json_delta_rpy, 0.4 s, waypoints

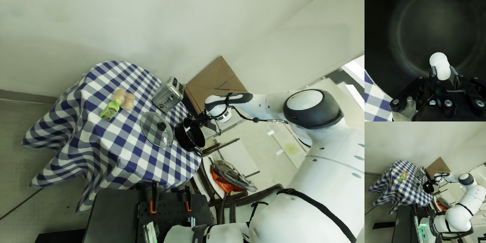R 611 -193 68, -1 1 -100, -22 98 1, 29. Camera 74 422 461, 64 -63 -45, -15 -67 73

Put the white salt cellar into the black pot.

{"arm": {"position": {"x": 1.8, "y": -0.6, "z": 0.0}, "rotation": {"roll": -0.3, "pitch": -0.8, "yaw": 0.2}, "grip": 0.00}}
